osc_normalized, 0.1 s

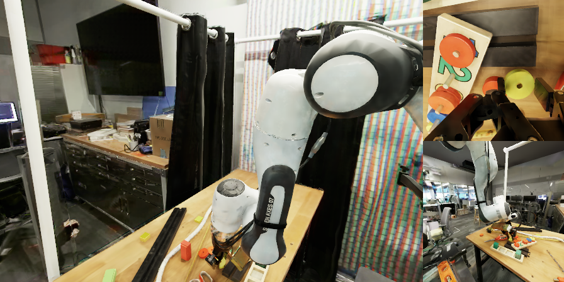R 541 61 36, 25 -15 -96, -11 98 -19, 35. Camera 136 468 606, 71 -65 -25, -68 -74 -1

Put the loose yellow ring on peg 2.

[0.008, -0.040, 0.028, 0.026, 0.053, -0.001, 1.00]
